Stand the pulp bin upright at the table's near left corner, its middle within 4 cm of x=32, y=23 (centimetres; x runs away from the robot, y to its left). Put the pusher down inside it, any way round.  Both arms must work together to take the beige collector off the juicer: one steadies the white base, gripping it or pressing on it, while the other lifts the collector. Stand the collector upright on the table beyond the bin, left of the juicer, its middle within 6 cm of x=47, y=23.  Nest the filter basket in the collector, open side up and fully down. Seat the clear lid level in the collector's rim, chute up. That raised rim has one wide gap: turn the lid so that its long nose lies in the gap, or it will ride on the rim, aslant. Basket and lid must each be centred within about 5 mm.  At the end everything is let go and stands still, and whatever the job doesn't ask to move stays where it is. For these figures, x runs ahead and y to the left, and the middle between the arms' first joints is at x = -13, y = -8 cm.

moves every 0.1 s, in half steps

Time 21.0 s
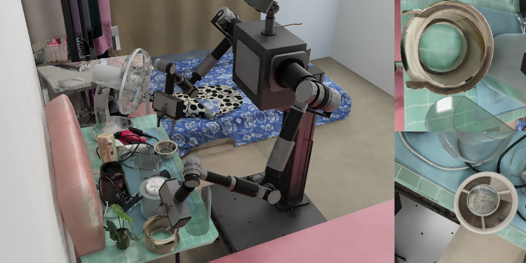C535 R461796675487598485423500564082e492784747 L468801538463587533464454581081e566778545

R518508566504518495500 L484472573
R523510587507524492500 L481464593
R527512600508526490500 L478460607
R528512604506528489500 L476460613
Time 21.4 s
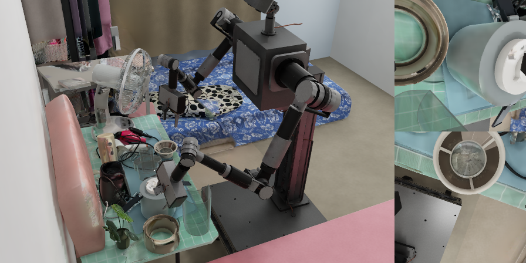C535 R467798696492599492437501578082e497789757 L464794560464587533464454581081e560780555

R529514607506530489500 L479464616
R531514607508530490500 L484470620
R525514607507526492500 L492484621499498502500
R519514609505524491500 L496496622
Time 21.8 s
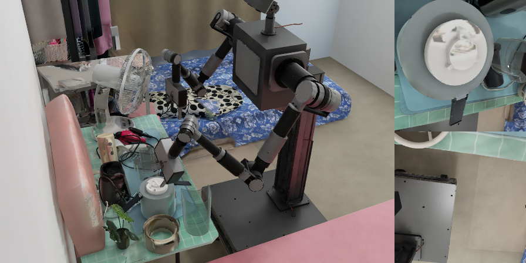C535 R472801719498600498455501589082e503793769 L460788585463587532463455581081e555782568

R506516600505516493500 L503510625502498501500e504524576
R494516587503510497500 L509518620504496501500e514526571
R491512565e504498570 L514524624504496501500
R490510543e498494557 L515528621504494501500
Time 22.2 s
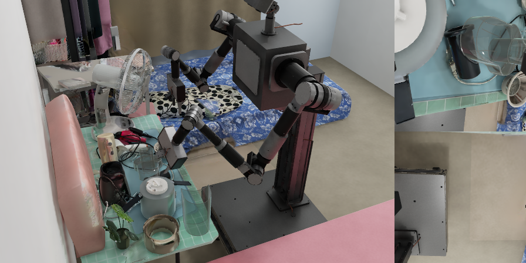C535 R472803735500600500462500592082e506794783 L462793610461586532460453579081e557787582

R494506523 L515528623
R500502506 L515528621503496499500e516512525
L515526621502494501500e515510512
L517528617500496500500
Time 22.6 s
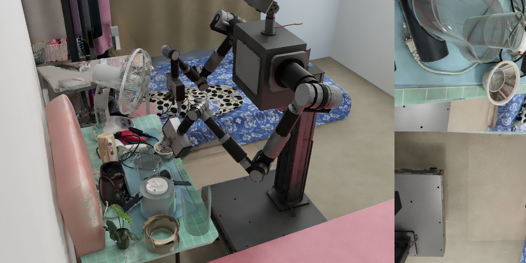C535 R471804737500600500462500593082e506794786 L464798636458585531457451576081e561790591

L518528620502496501500
Re490494516 L516526619504496501500e506504530
Re487494517 L516528619503496499500e498498523
L514528618500496500500
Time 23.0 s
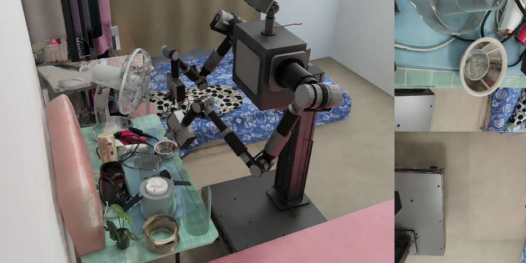C535 R472804737501600500462500592082e505793787 L467804661457585530454450573081e563791599

L513540598
L513554580502498501500
L508550541e515506501
L507546511e508506484
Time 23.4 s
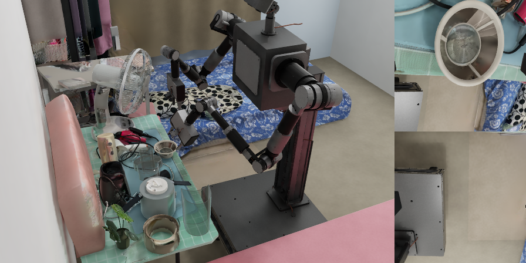C535 R472804737500600500462500592082e505793788 L469814676456584531453449572081e566792605

Re491494514 L502524501
Re491494514 L501508498
hold
hold
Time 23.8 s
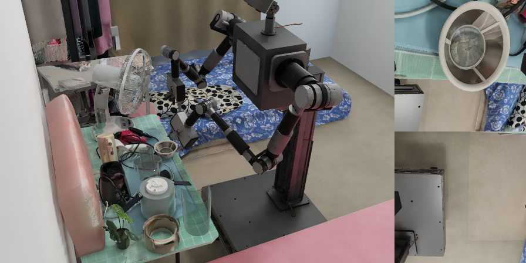C535 R472804737500600500462500592082e504793789 L469816675456584531453449572081e566792604

hold
hold
L499516502505504493460
L499532504509510486460
L495552502511512481475
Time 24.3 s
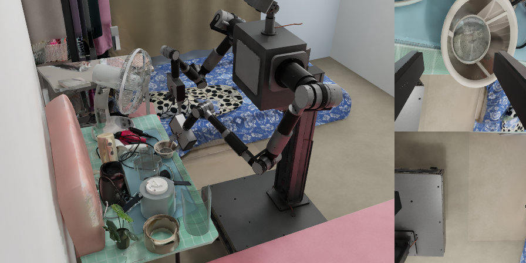C535 R472804737500600500462500592082e504793789 L469822677464585537453449572039e565791603

L492566505513514477486
L488554510507508488495e472488477
L484542513e481492482
L491532512
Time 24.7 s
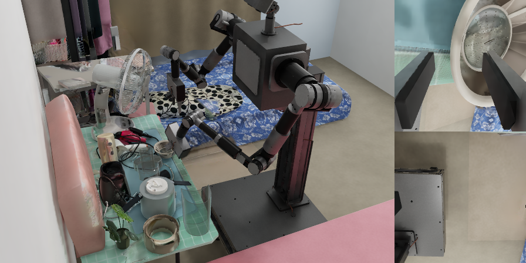C535 R472804737500600500462500592082e504793789 L467833679472586543453449572030e560789600

L495524509
L496512505
hold
L500500500502500501470
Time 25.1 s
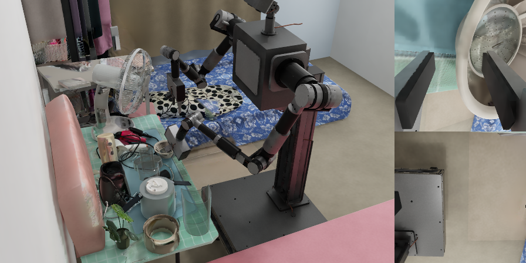C535 R472804737500600500462500592082e504793789 L466835680472586543452449572018e560789601

L500500500502500501470
L500500500500500500493e494498493
L500500500500500500494e494498493
L501500498500500500494
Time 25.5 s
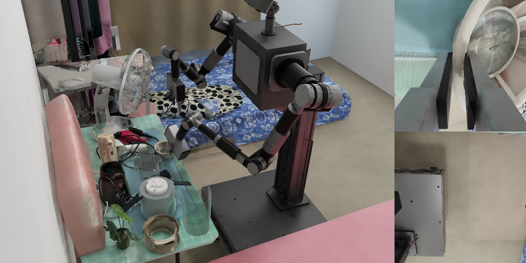C535 R472804737500600500462500592082e504793789 L466835680472586543453449572006e560789600

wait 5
L500476500
L500452500
L497416503
L497392503
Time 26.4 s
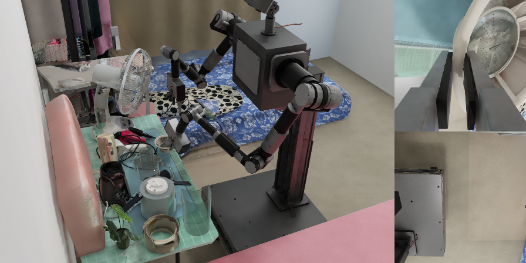C535 R472804737500600500462500592082e504793789 L467822679473587542452450572006e556787600

L496382492e450470490
L495378483e444464479
L490398447499504502494
L487418414499506502494
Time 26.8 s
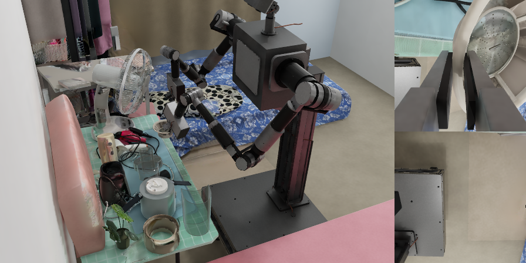C535 R472804737500600500462500592082e504793789 L466799672474586543454449573006e547781594

L485450390499506502494
L485474379e490484400
L485484373498504499494e494482394
L484486370497506501494
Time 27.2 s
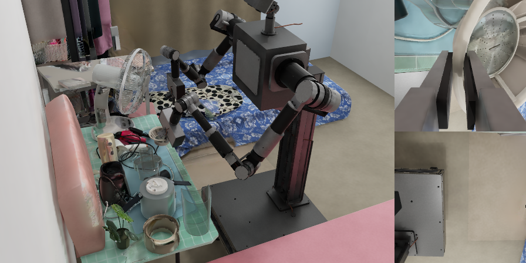C535 R472804737500600500462500592082e504793789 L463793646476586544457450575006e545778576

L485486373499504502494
L485486373498504499494
L485486373498504499494
L487484374499504502494
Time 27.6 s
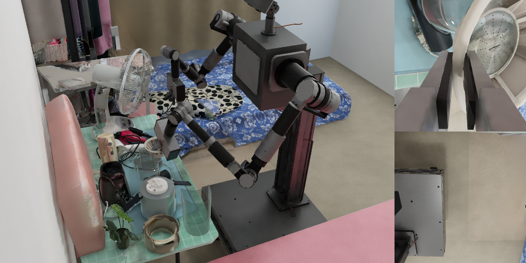C535 R472804737500600500462500592082e504793789 L461790620478586545461450577006e547774561

L487486374499504502494
L485486373498504499494
L487484374500504500494e503472452
L487484374500504500494e504472455
